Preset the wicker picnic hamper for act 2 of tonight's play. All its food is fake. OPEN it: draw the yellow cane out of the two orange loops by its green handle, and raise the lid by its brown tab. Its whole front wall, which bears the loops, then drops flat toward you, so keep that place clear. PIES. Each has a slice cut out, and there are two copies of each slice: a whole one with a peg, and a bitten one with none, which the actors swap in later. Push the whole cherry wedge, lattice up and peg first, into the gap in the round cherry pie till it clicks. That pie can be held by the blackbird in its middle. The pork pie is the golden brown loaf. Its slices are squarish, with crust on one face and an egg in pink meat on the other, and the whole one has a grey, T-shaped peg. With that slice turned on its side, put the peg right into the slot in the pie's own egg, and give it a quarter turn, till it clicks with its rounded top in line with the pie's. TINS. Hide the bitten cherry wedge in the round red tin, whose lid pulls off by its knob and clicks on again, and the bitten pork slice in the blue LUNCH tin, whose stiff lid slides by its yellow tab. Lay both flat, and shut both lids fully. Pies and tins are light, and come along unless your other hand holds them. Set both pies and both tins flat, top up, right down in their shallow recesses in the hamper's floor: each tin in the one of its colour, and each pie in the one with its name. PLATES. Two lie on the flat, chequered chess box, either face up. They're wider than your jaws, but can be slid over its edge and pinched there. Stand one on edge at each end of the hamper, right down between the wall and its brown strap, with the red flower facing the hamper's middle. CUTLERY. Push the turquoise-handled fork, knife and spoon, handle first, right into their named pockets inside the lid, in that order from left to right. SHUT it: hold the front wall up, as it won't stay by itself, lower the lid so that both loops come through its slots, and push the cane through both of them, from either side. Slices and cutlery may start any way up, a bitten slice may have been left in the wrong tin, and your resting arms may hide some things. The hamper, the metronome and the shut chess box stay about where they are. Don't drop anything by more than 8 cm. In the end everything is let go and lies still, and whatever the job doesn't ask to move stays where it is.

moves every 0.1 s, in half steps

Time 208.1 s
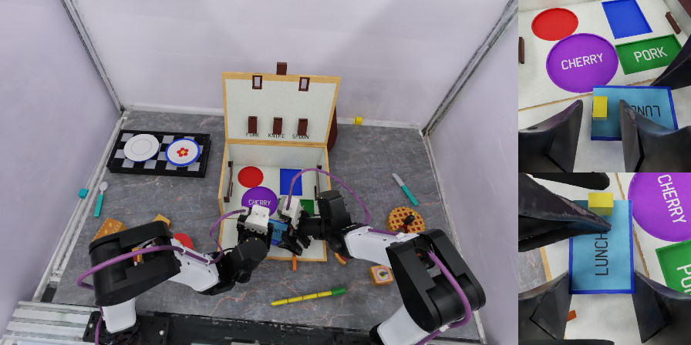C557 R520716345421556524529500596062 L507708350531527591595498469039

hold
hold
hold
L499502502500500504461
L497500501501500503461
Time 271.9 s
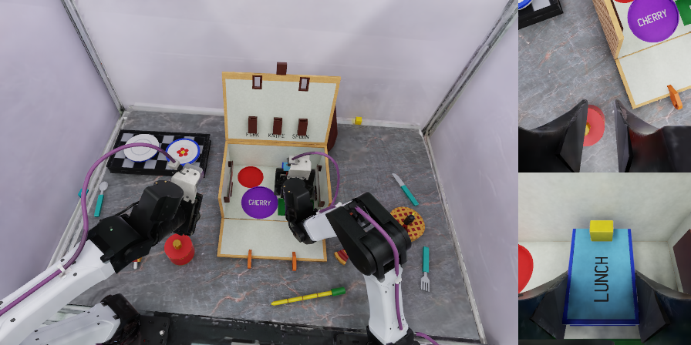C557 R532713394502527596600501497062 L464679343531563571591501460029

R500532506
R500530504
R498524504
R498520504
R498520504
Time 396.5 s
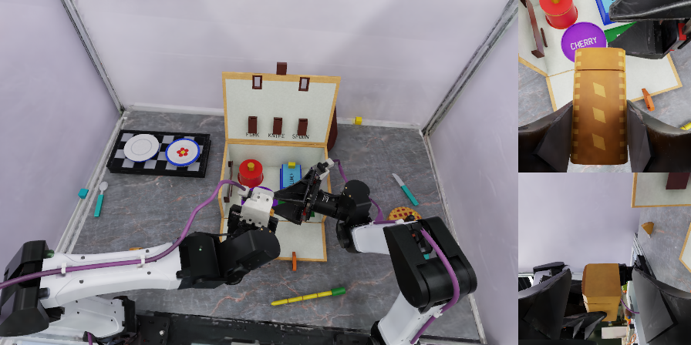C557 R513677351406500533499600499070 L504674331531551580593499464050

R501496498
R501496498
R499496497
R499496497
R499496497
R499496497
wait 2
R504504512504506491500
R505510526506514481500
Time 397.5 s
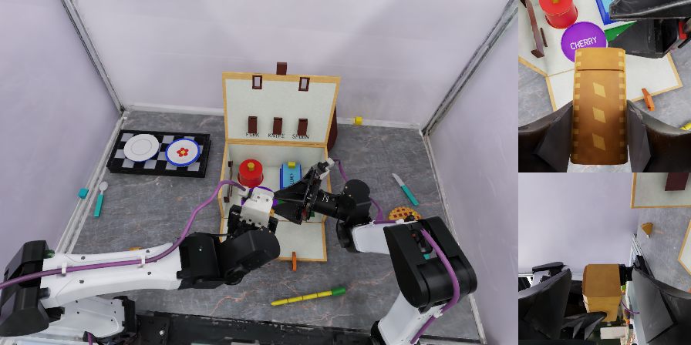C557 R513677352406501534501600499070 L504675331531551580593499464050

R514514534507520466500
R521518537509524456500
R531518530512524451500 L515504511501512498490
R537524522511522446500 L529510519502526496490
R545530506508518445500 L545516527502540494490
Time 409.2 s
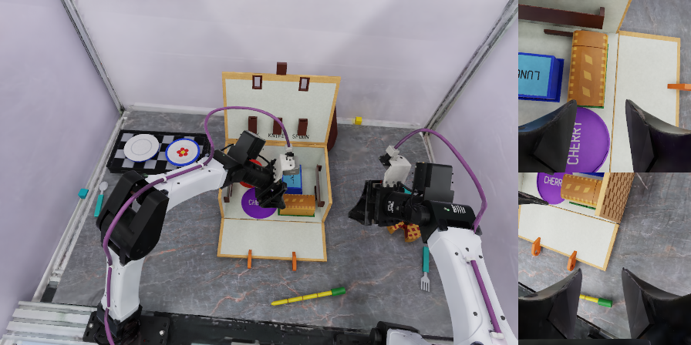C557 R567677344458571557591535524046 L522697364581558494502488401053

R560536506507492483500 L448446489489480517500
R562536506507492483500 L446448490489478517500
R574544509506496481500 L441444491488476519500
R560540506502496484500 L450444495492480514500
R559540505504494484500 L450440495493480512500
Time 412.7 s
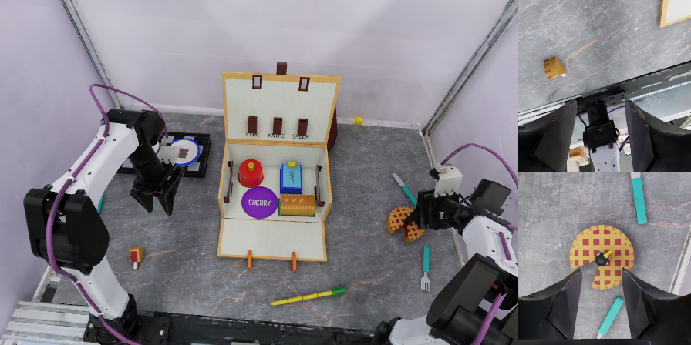C557 R616698354485571568598501520046 L442683347519597483593477473053

L432544472485482526500
L438544472484482524500
L431552474483480525500
L432558476480480526500
L440556473481484525500
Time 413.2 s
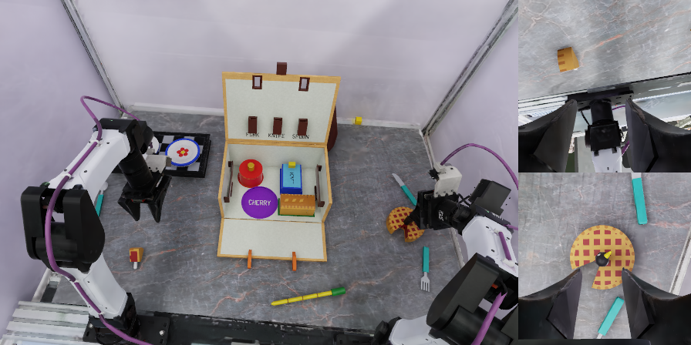C557 R616698354485572568598501520046 L432691344512597478598485486053

L438562472477484523500
L441562471479484524500
L451548473482488518500
L452548469482488518500
L458542472482490516500
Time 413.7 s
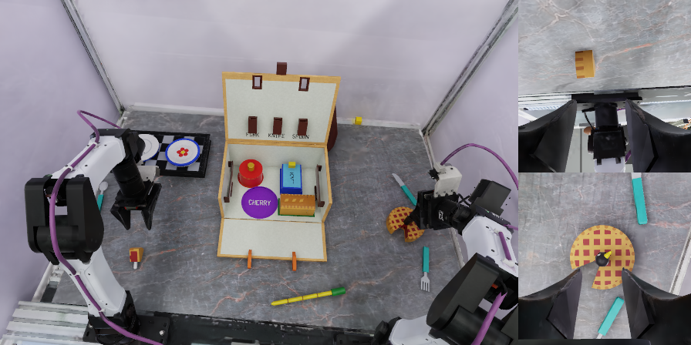C557 R616698354485572568598501520046 L425700343507596472600491496053

L465536470482492516500
L467536469481492514500
L472532469484494513500
L474528468484496513500
L479526467485498511500
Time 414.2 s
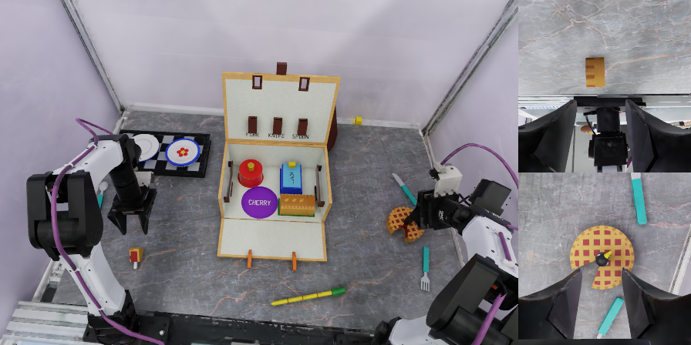C557 R616698354485571569598501520046 L421705342505595469600495501053

L483526467485498509500
L487526464485498509500
L486520466486498507500
L487520469488500508500
L487520469488500508500
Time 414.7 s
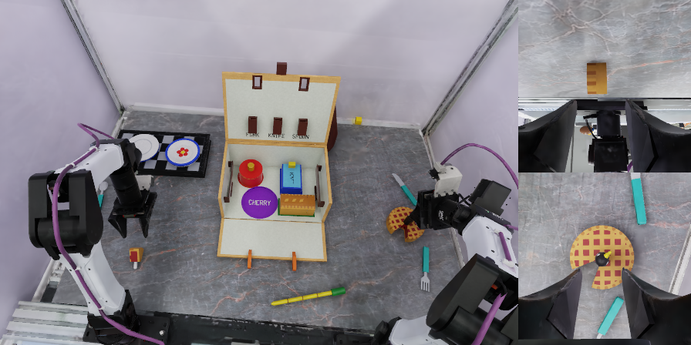C557 R616698354485571568598501520046 L421708340505595468600495501053

L488518467488500508500
L489514469486500507500
L488508471488500508500
L487506473488500508500
L488506471488500508500
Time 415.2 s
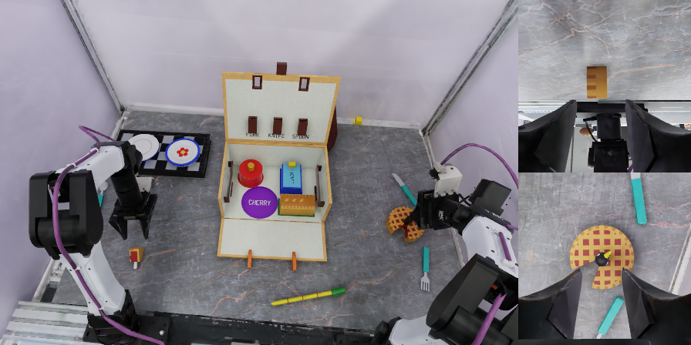C557 R616698354485571568598501520046 L421709340505595468600496501053

L488506471486500507500
L489504474489500506500
L492502482491500505500
L496498488493500501500
L499496491
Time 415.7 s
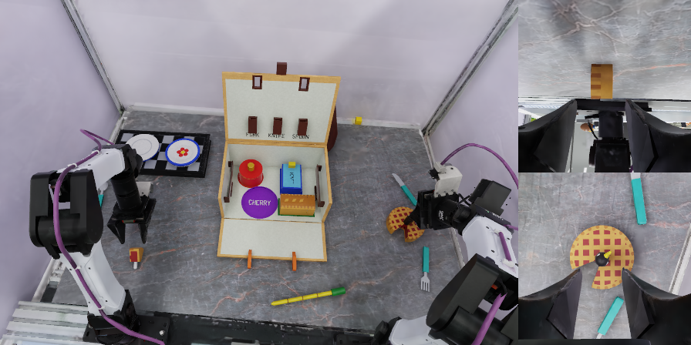C557 R616698354485571568598501520046 L419710337502594465600499502053

L500496494
L502496496
hold
hold
hold
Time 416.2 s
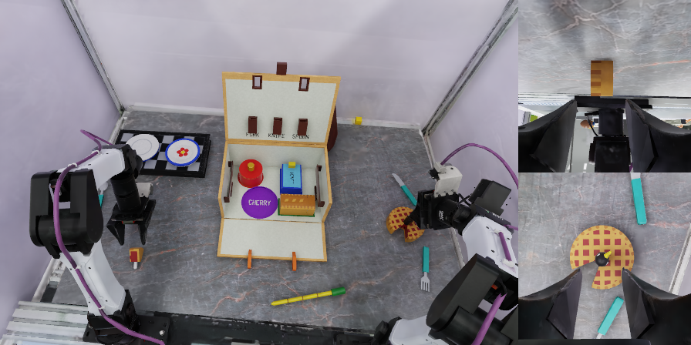C557 R616698354485571568598501520046 L419710336502593463600498502053

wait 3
L500500504
L500500504
hold
R501506503 L500506504
R500512506500498500500 L500512504504500502500
R502528512503498499500 L501524503
R502544516 L501534498
R504556517 L501542492
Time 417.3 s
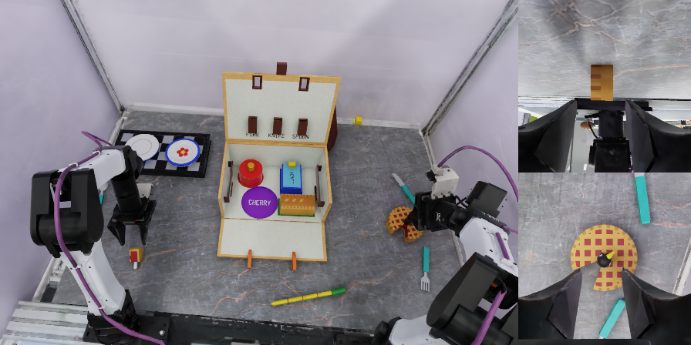C557 R615701354485572568598501521046 L419712336502593463600498502053

R505558519 L502542486
R507548520 L500538489
R509538521503500497500 L500532496
R509530519 L499528497
R508526516 L499526497
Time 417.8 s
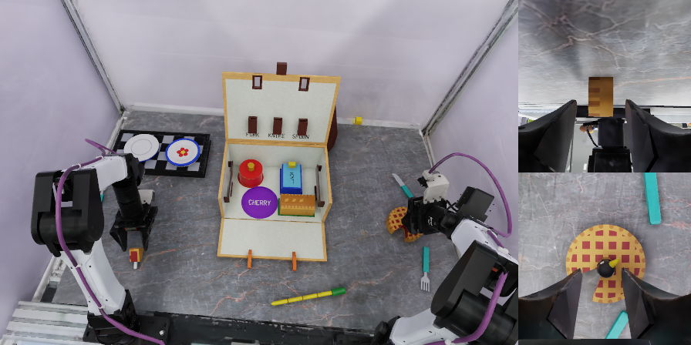C557 R615709355484572568598501522046 L419716334502593463600498502053

R507526514 L500524496
R506522511 L500520496
R506522511 L499516497
R504524510 L499514497
R504526510 L499512497
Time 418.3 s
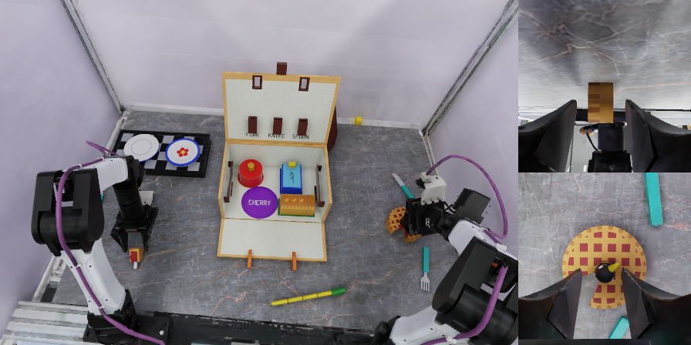C557 R615712356484572568597500522046 L419718334502593463600498502053

R504522510 L500512496
R505516509 L500510496
R505510509 L501506498
R506508507
R504510506
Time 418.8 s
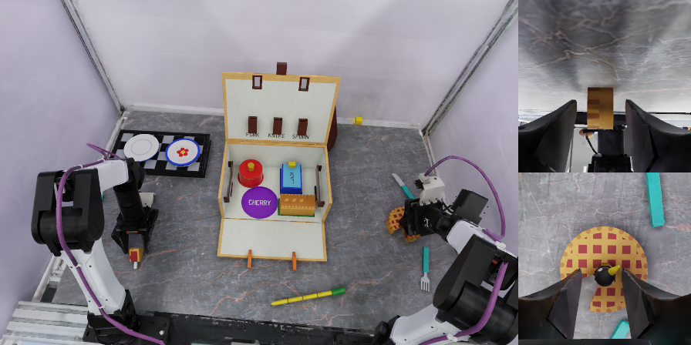C557 R615713356485571568597500523046 L420719334502593464600499502053

R504510506
R504508506
R503506503
hold
hold
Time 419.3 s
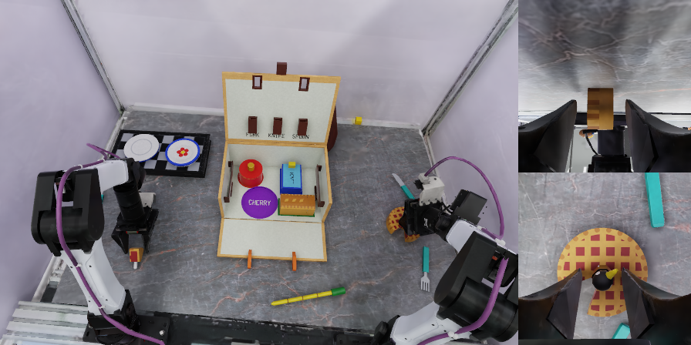C557 R615714357485571568598500522046 L420719334502593464600499502053

hold
hold
hold
R500500500499500502460 L500498500498500499460
R500500500499500502460 L500498500498500499460
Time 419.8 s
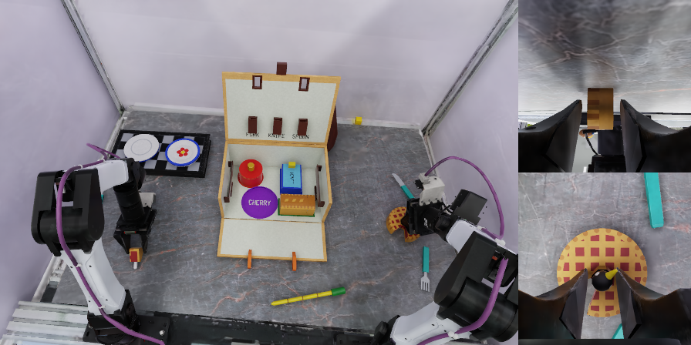C557 R615714357485571568598500522034 L420719334502593464600499502041

R500500500499500502467 L500498500498500499460
R501500498497500501481 L500498500500500500476
R500500500497500501481 L500498500500500500476
R500500500497500501481 L500498500500500500476
hold
hold
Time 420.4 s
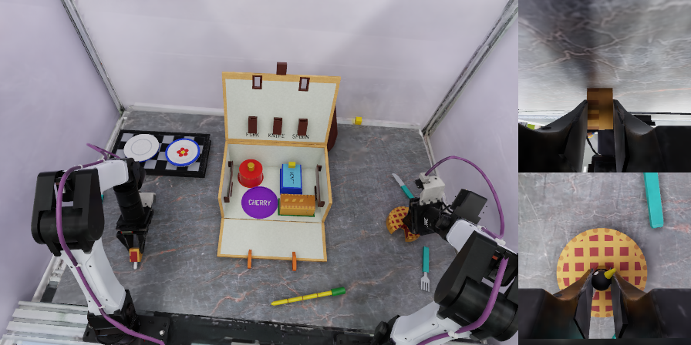C557 R616714357485571568598501521020 L420719334502593464600498502025

hold
hold
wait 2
R500490496 L501486498
R499482493497500503490 L502474494498500499490
R482458492494502504490 L510444482498504499490
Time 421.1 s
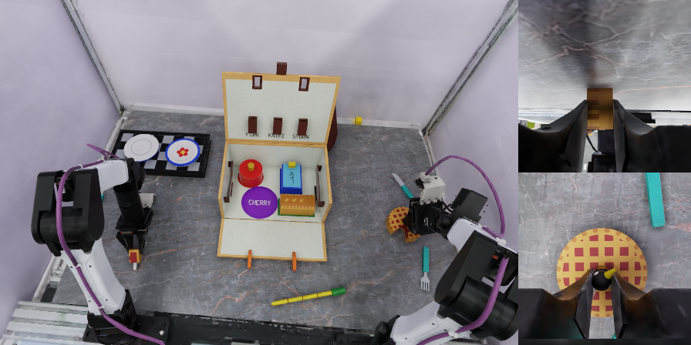C557 R615714357484573567598503521020 L420718332502592462600498502025

R466434493491504505490 L518416473501506498490
R436410504495502502490 L532392459512512498490
R412388518500502500490 L547382444519516497490
R397380529504502500490 L558386427521522496490
R391386528504502500490 L565396412518524492490
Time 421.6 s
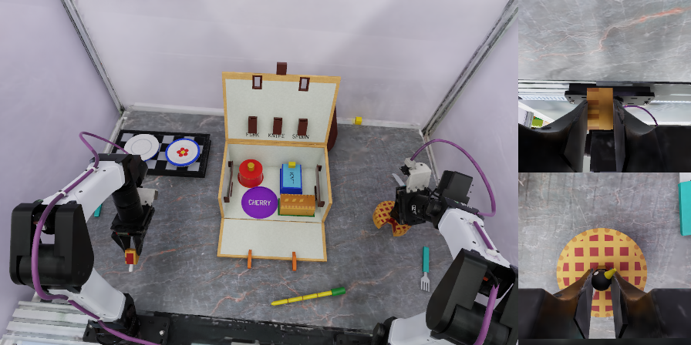C557 R602703357480577561597506523020 L424702326499596471600499493025

R391394524502504501490 L568408415518526492490
R392398520499506502490 L568416424523528492490
R406406517501508503490 L559436442523526492490
R420412516504508502490 L550452458521522491490
R430420512504510502490 L544462473520518493490
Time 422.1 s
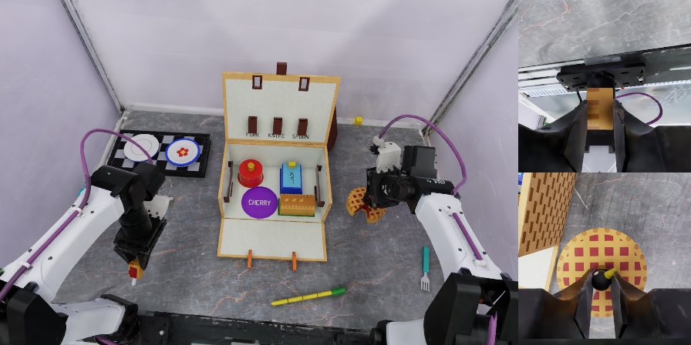C557 R578688361477580556596509527020 L436685313497599488596500471025

R455436509506508500490 L535476489516512494490
R452436512508508501490 L536474497519512491490
R449436513508506501490 L537472505524514490490
R432428517507504503490 L543466507530518491490
R446436521510502502490 L536472508525516491490
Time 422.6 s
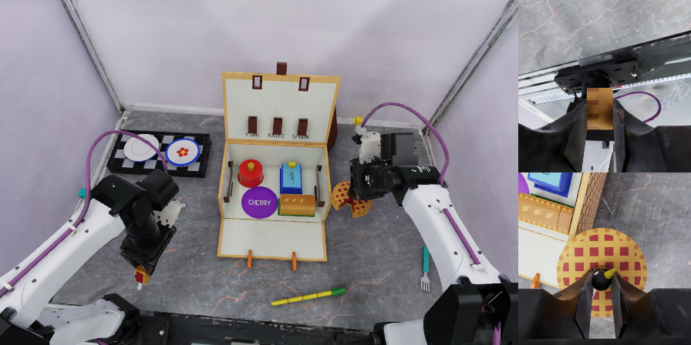C557 R565680361477581554596510527020 L442682309499600497591500459025

R445444518507504503490 L532474511525514491490
R443454513503504503490 L532474511527514492490
R427448513501502503490 L540472512530520491490
R442450515505502504490 L535474515528514490490
R443450513507502505490 L536474517529512488490
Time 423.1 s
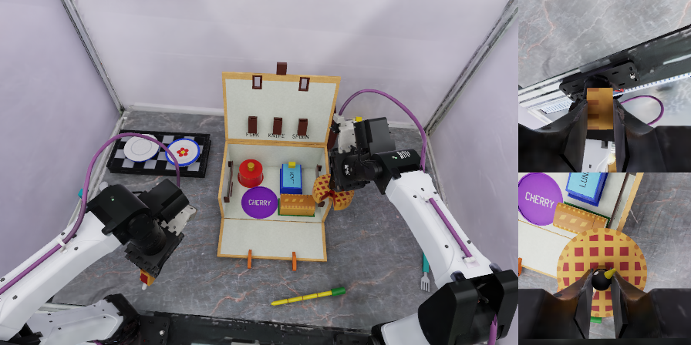C557 R552673362474582551595512529020 L446678308500600507586503449025

R440454508504504506490 L538476518529514488490
R424448510502502505490 L545472517531520487490
R437454511504502506490 L541474521530514486490
R436458508506502507490 L542474524530514484490
R438462503504502506490 L546472525531514483490
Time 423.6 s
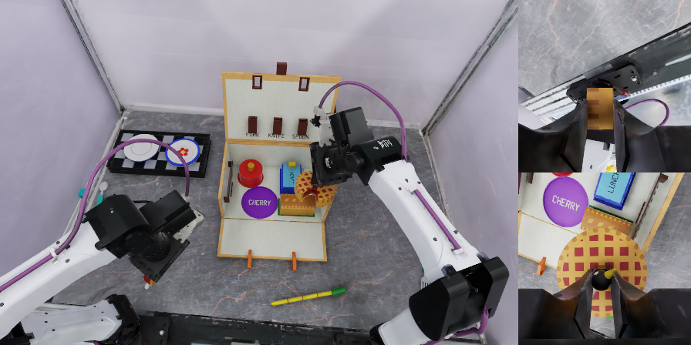C557 R540669362472583548594514531020 L449676307501599516579508439025

R421458502503500508490 L554470522534520481490
R432460507505500509490 L551470523529516482490
R433468500505500509490 L553470524532516481490
R432476496502500510490 L555470525532516481490
R419476492504498510490 L560468523534520480490
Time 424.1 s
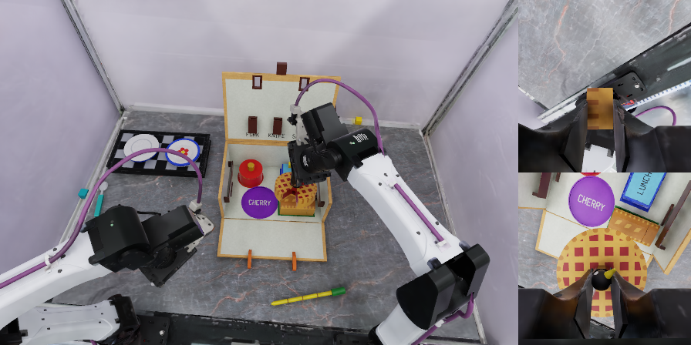C557 R526667359468584543592517534020 L454674306506596526570515430025

R411486485504496512490 L567462521538524477490
R422494480504496512490 L567458521539524475490
R441494486504498512490 L563460522534522475490
R456500491504500510490 L563460522534520475490
R468508493504500510490 L563460520532520474490
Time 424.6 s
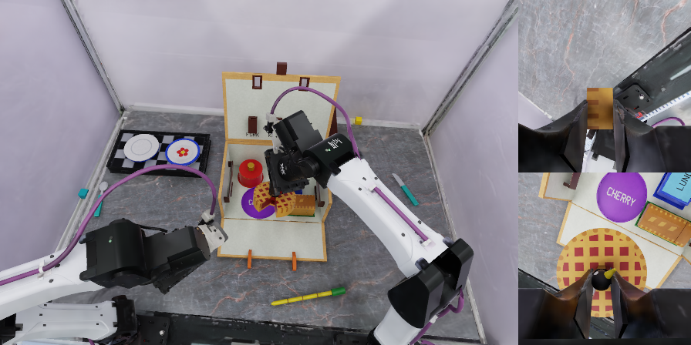C557 R514668354464585539590521538020 L459672306513592536559522422025

R471514492504500510490 L564460518531520476490
R474510496505500509490 L558462517527516477490
R477496499509500510490 L553462518524514478490
R479488504511500511490 L551462517523514477490
R483490504511500511490 L552462515523516477490
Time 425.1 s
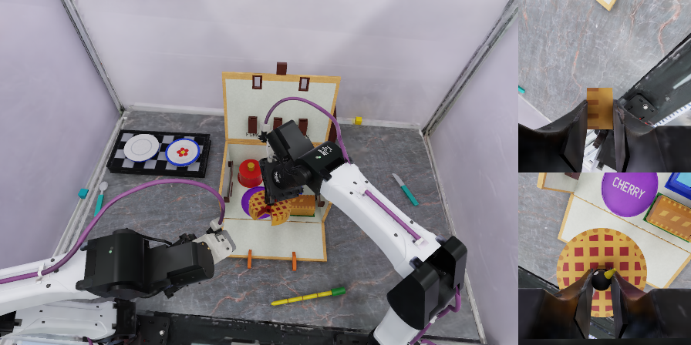C557 R512673350464587535590522537020 L464670306520587544551529419025

R484490502511500511490 L553460513523518477490
R485488500511500511490 L553460513523518477490
R485484500512500512490 L551462513522516479490
R485478505512500512490 L545464512517512479490
R488472508514500512490 L540468512515508480490
